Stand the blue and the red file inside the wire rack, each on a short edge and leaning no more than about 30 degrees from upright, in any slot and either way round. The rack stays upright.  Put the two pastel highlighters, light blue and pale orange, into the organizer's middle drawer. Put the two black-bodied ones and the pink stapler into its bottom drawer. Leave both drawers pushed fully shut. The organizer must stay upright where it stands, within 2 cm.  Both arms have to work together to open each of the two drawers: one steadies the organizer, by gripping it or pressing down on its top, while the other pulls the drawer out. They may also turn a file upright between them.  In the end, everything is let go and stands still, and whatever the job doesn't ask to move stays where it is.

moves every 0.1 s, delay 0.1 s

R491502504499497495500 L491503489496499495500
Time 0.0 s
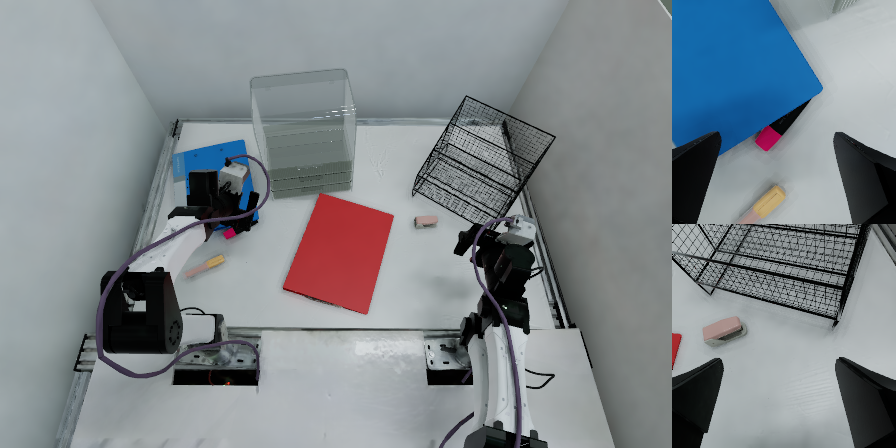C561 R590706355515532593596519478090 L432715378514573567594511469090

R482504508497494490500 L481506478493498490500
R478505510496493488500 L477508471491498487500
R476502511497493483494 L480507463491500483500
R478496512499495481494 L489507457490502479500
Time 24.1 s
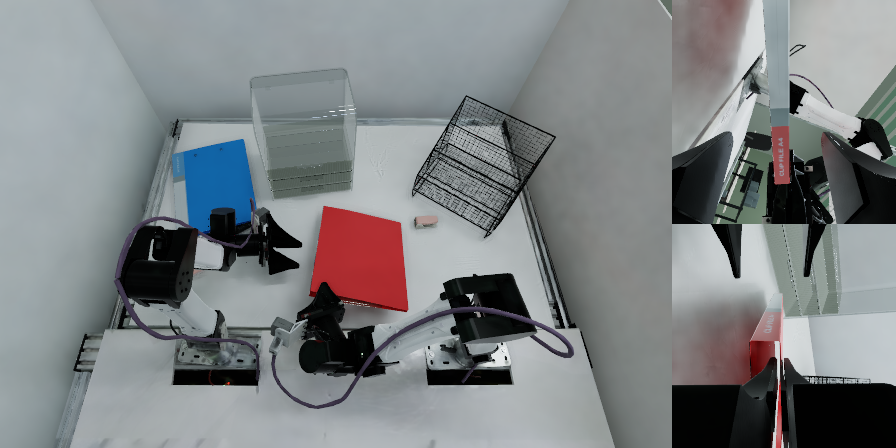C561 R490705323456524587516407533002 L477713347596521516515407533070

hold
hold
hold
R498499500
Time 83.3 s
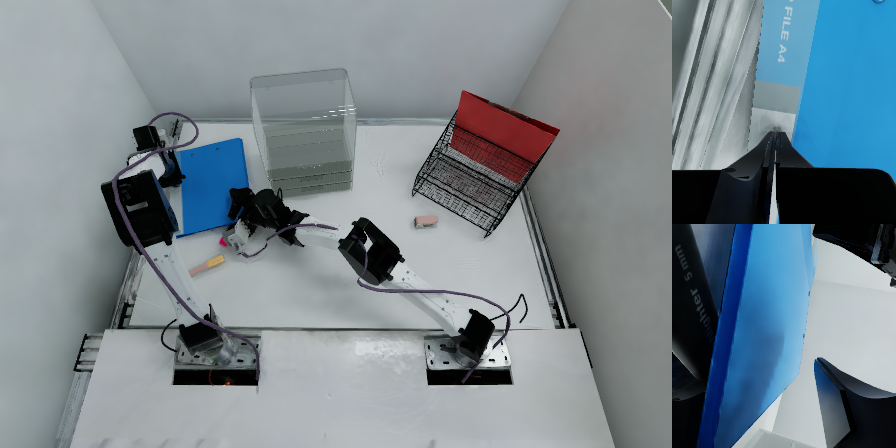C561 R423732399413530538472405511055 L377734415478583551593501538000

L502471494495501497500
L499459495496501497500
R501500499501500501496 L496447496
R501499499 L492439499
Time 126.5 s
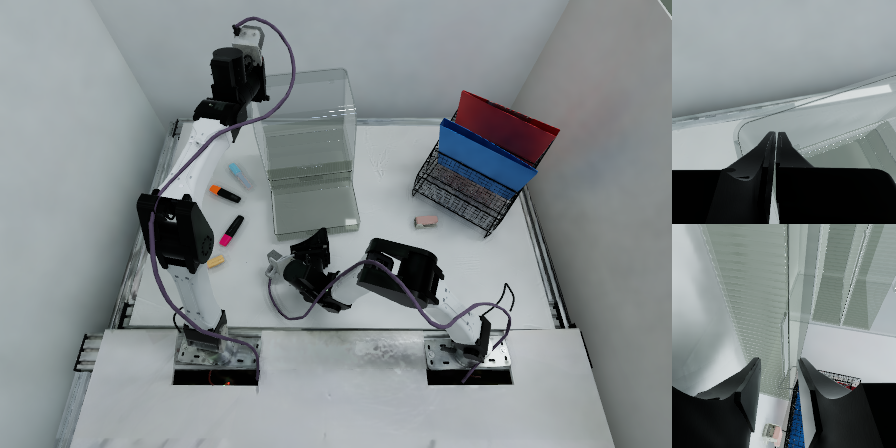C561 R489728369486526596499403526029 L455657440518526595598500481000

R501495481 L500513499496500501500
R498485479503500498500 L500513499496500501500
R497476480505500497500 L500513499496500501500
R496466498505501496500 L500513499496500501500
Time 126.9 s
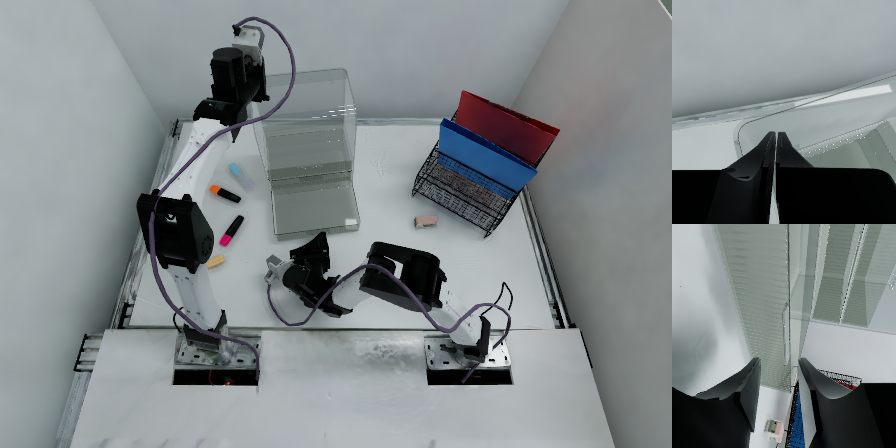C561 R488726364484526595499403526029 L455657440518526595598500481000

R496459514505502494500 L500513499496500501500
R497465531503502492500 L500513499496500501500
R494471543502501493500 L500513499496500501500
R493479547500500493500 L500513499496500501500
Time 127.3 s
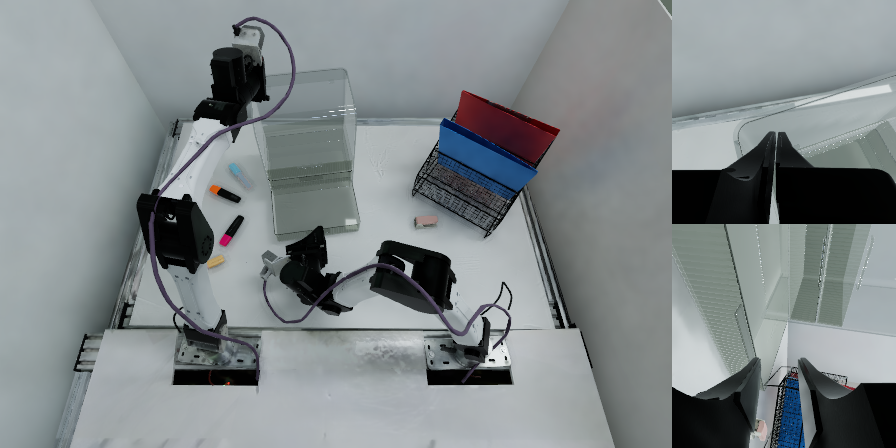C561 R487717369485523596499403523029 L455657440518526595598500481000

R493489547499499494500 L500513499496500501500
R490496545499498495500 L500513499496500501500
R489501540499497496500 L500513499496500501500
R489509540499497496500 L500513499496500501500
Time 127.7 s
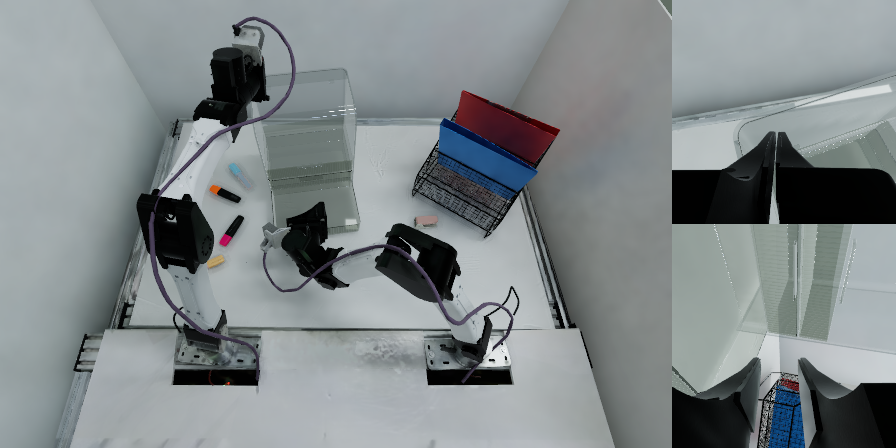C561 R487711384487523596502403523029 L455657440518526595598500481000

R491517540498498496500 L500513499496500501500
R491518531498498495500 L500513499496500501500
R490514528499498495500 L500513499496500501500
R489510524500498495500 L500513499496500501500
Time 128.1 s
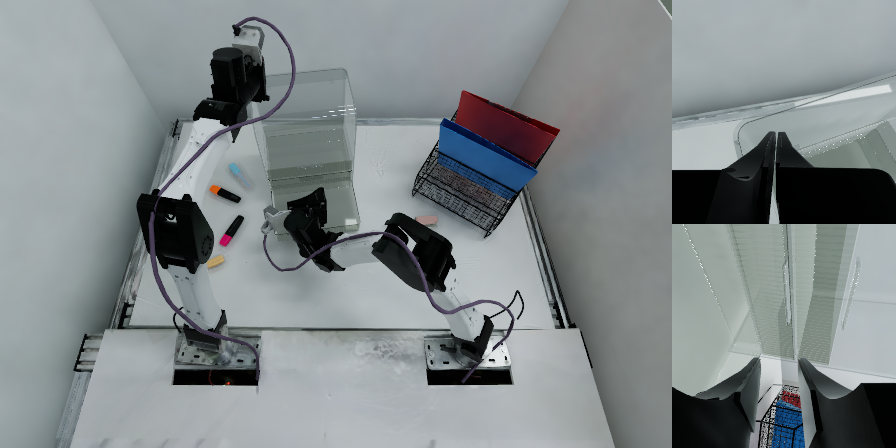C561 R488713394487525596503403525029 L455657440518526595598500481000

R488508522500498495500 L500513499496500501500
R489509520500498495500 L500513499496500501500
R492510518500498494500 L500513499496500501500
R494511517500499494500 L500513499496500501500
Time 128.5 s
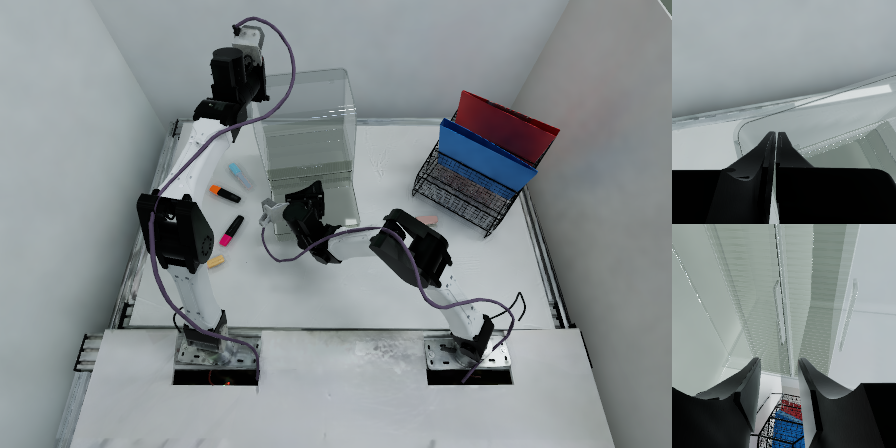C561 R485713399486524596504403525029 L455657440518526595598500481000

R494511515500499494500 L500513499496500501500
R493511514500499494500 L500513499496500501500
R493510514500499494500 L500513499496500501500
R494510514500499494500 L500513499496500501500
